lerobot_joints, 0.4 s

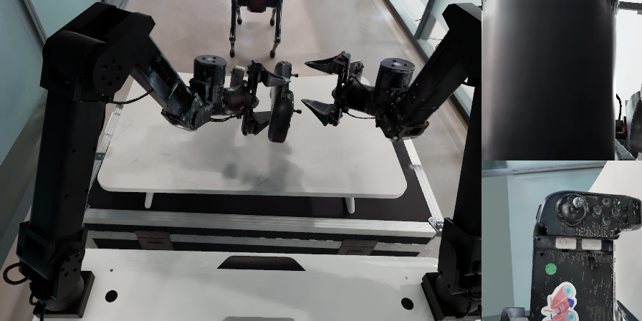R joints 4 117 45 66 -48 87, 436 -119 160, 56 82 -12, -13 -6 -99, 86. L joints -30 123 63 48 37 -85, 408 -60 142, 36 -91 -19, 17 -13 98, 79. Camera -198 33 619, 66 -1 -75, 1 -100 1
{"right_j1.pos": 4.5, "right_j2.pos": 116.7, "right_j3.pos": 45.0, "right_j4.pos": 66.0, "right_j5.pos": -48.5, "right_j6.pos": 87.4, "right_grip.pos": 98, "left_j1.pos": -30.5, "left_j2.pos": 123.2, "left_j3.pos": 62.6, "left_j4.pos": 48.2, "left_j5.pos": 37.0, "left_j6.pos": -85.4, "left_grip.pos": 90}

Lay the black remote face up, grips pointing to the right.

{"right_j1.pos": 5.1, "right_j2.pos": 120.4, "right_j3.pos": 46.0, "right_j4.pos": 73.3, "right_j5.pos": -47.9, "right_j6.pos": 93.1, "right_grip.pos": 100, "left_j1.pos": -31.2, "left_j2.pos": 124.8, "left_j3.pos": 64.7, "left_j4.pos": 55.7, "left_j5.pos": 38.1, "left_j6.pos": -90.8, "left_grip.pos": 44}
